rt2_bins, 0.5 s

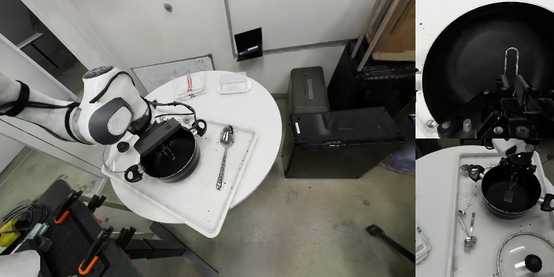R 490 -51 127, -4 -1 -100, -95 30 4, 16. Camera 391 -463 604, 35 49 -80, 52 -81 -26

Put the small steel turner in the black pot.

0 127 127 84 128 127 128 255
